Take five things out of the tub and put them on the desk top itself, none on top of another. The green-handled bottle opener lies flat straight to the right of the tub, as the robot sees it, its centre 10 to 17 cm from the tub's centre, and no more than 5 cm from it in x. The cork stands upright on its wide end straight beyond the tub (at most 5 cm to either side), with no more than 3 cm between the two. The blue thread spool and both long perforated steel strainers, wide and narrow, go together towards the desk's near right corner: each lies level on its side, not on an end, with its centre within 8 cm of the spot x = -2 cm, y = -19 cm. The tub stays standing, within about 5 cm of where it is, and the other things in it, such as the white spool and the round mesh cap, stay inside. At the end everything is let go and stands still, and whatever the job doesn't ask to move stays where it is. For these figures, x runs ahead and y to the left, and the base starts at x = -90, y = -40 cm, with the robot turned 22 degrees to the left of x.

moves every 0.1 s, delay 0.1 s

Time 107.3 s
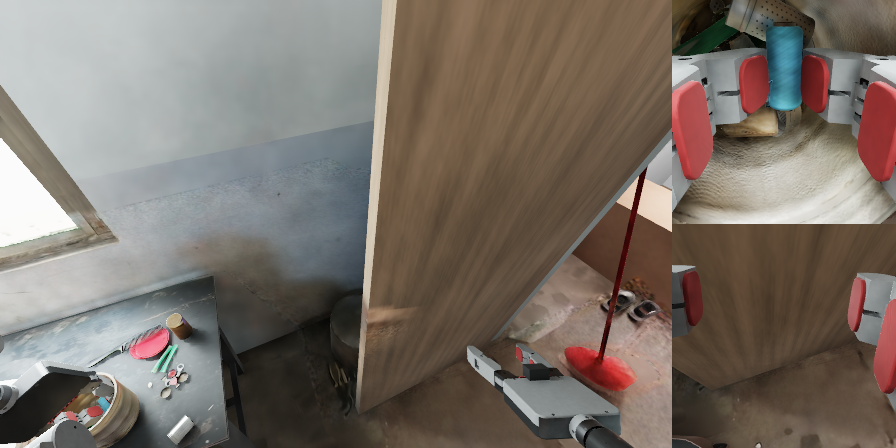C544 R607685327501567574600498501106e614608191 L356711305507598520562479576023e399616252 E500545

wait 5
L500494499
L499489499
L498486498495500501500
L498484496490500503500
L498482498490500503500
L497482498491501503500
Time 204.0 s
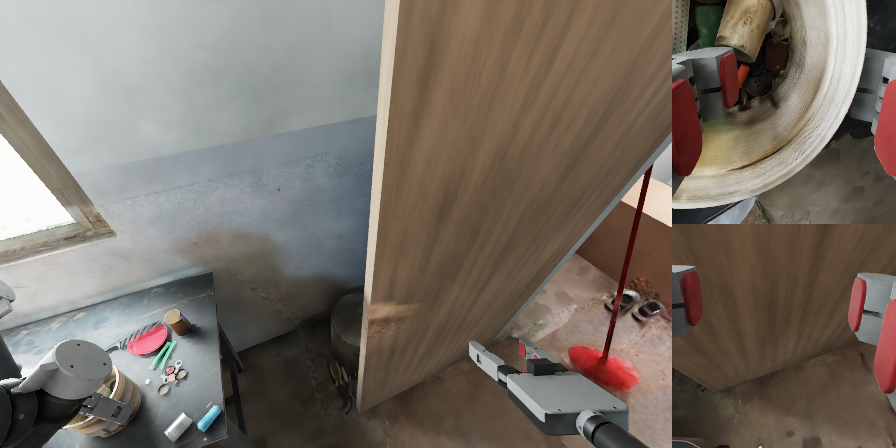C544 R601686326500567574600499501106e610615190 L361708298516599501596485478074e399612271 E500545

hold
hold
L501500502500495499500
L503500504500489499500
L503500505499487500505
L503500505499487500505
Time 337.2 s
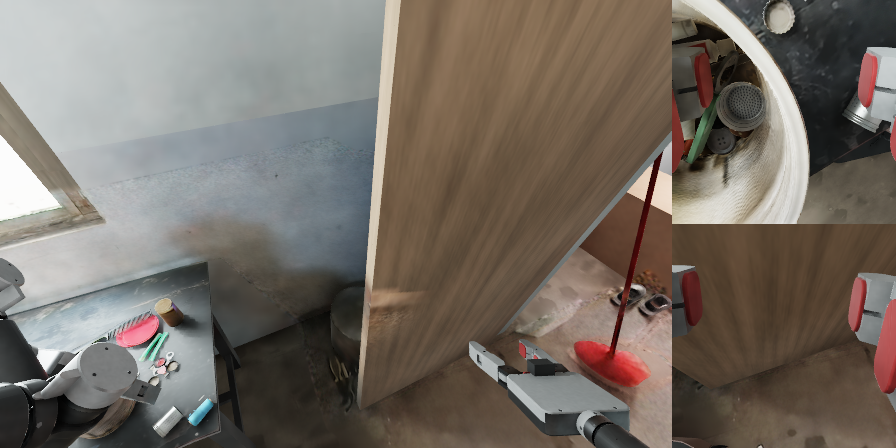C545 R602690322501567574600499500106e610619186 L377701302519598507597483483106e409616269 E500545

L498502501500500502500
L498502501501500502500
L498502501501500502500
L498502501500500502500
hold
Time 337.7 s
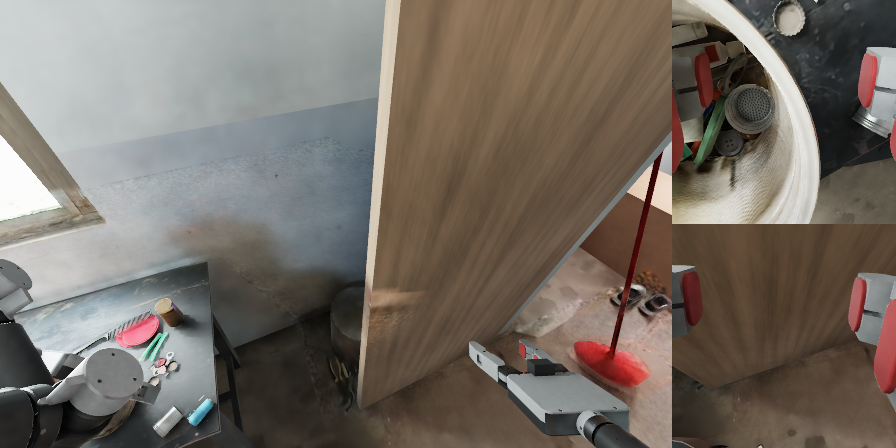C545 R602690322501567574600499500106e610619186 L376702303515599508598487483106e411616268 E500545

hold
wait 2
L501489500
L501477500
L500471501
L500469502
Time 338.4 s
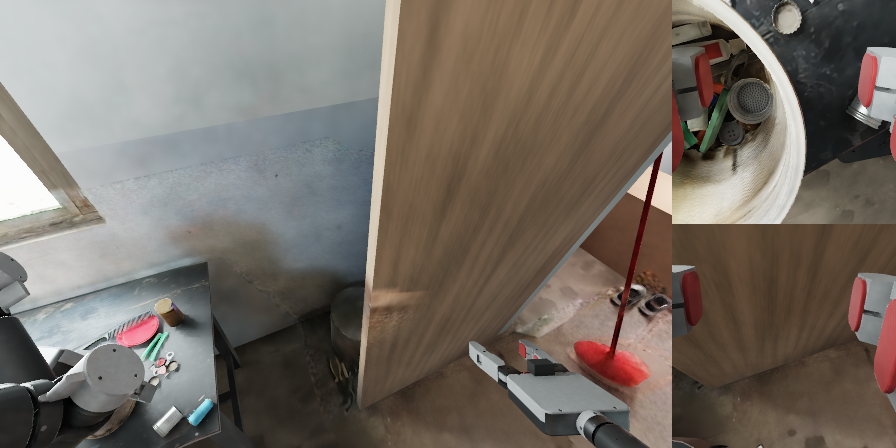C545 R602690322501567574600499500106e610619186 L376696302514599507598487483106e411614270 E500545

L500465502
L500461502
L494463501503504501500
L488466499504507502500
L474478495508516503482
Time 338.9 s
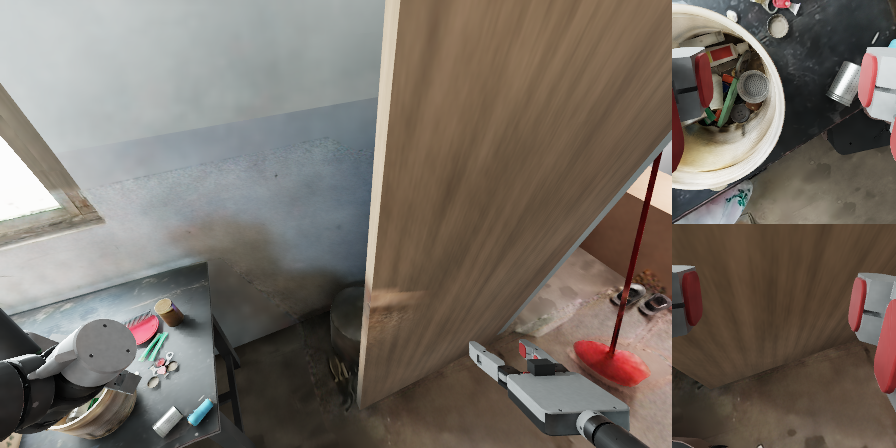C545 R602690322501567574600499500106e610619186 L375677302514599509597488478106e406609276 E500545

L460489492512525504482
L464494490509521504491
L471495491507515503495
L484497496504508501506
L496500499
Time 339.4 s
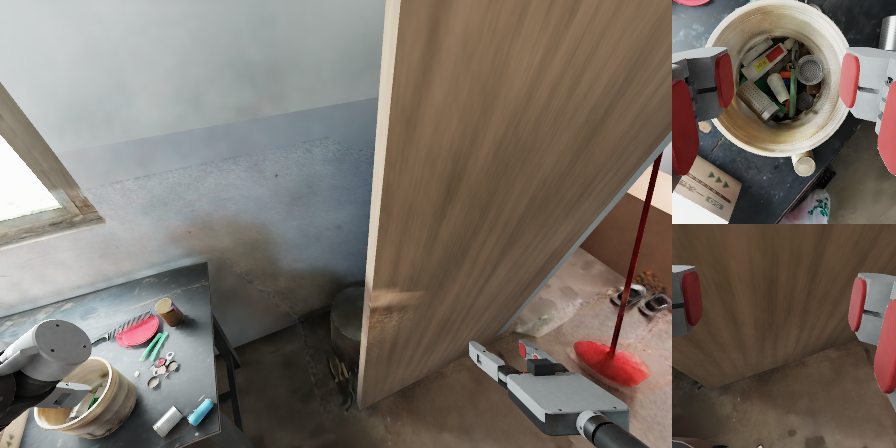C545 R602690322501567574600499500106e610619186 L359671299513597520584500445080e390610274 E500545

hold
hold
hold
hold
hold
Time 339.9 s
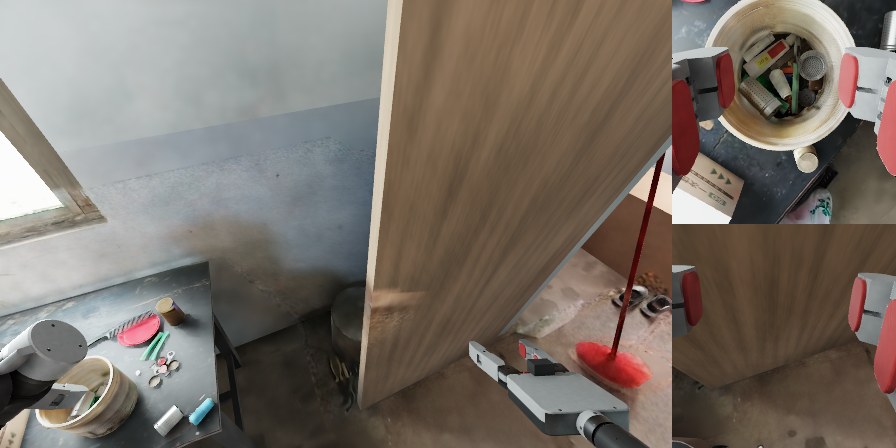C545 R602690322501567574600499500106e610619186 L358671299513597521583501445079e389610274 E500545

hold
hold
hold
hold
hold
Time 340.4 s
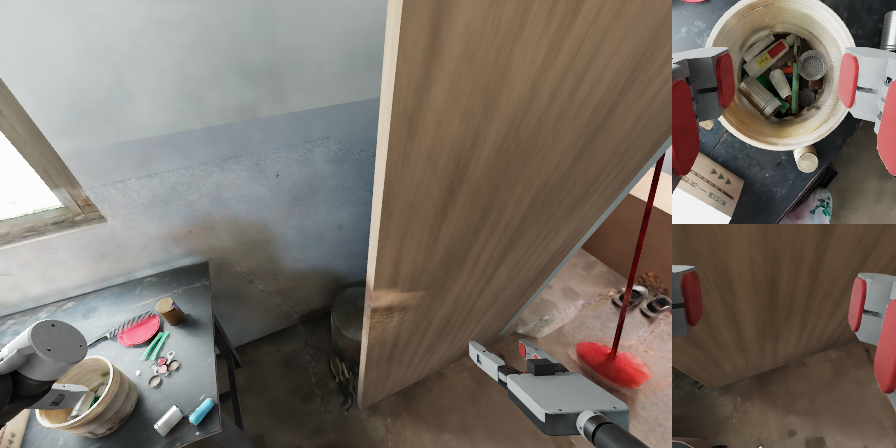C545 R602690322501567574600499500106e610619186 L358671299513597521583501445079e389610274 E500545

hold
hold
hold
hold
hold
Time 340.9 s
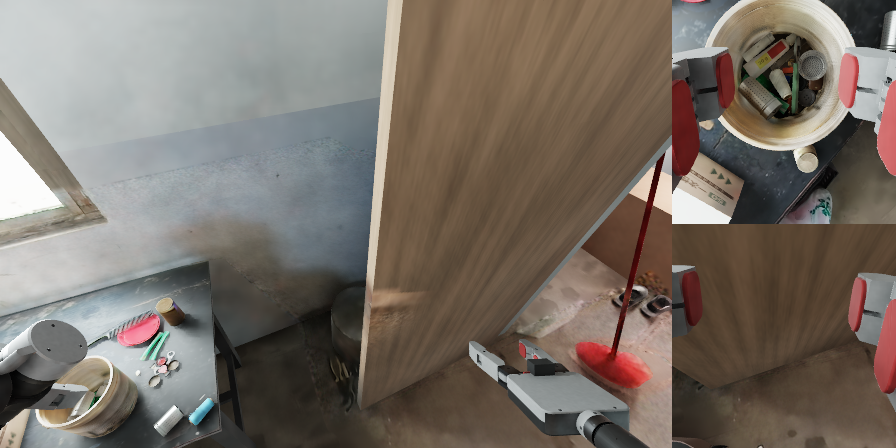C545 R602690322501567574600499500106e610619186 L358671299513597521583501445079e389610274 E500545

hold
hold
hold
hold
L501502500499501498481
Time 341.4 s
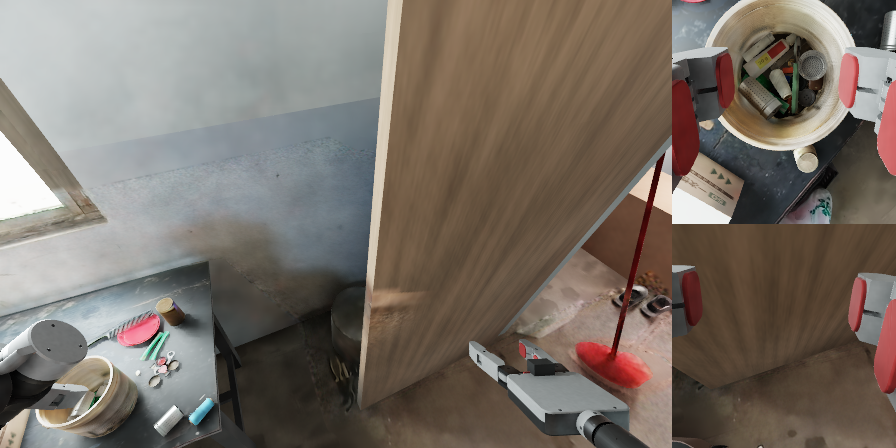C545 R602690322501567574600499500106e610619186 L358671299513597521583501445079e389610274 E500545

L503504501498503496482
L504505502498503495482
L503505502498503495482
L503506501498503495482
L503506500498503495480
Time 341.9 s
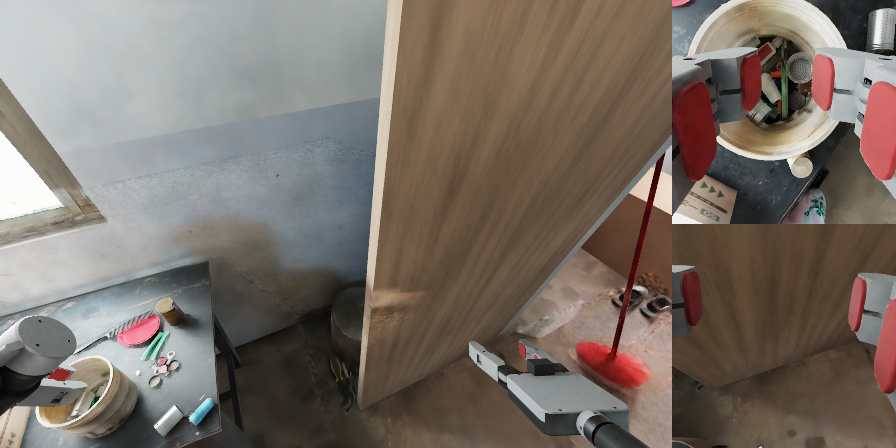C545 R602690322501567574600499500106e610619186 L360674299522596516580492440031e386609274 E500545

L502514500499502497500
L502523501
L501530500
L501535499
L502532498
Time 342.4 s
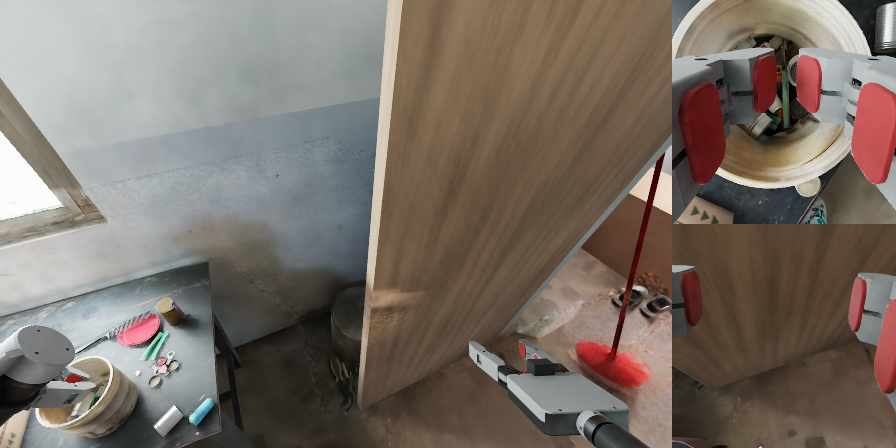C545 R602690322501567574600499500106e610619186 L361685300525596515578489439021e386612271 E500545

L503527498
L504522500
L505519501
L506517502
L506516502
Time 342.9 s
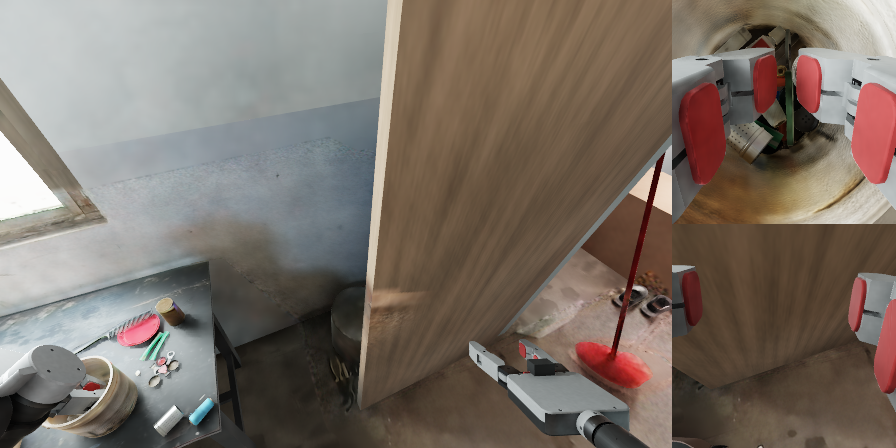C545 R602690322501567574600499500106e610619186 L362698301525596515578489438022e389616266 E500545

L503509500
L501502499
hold
hold
hold
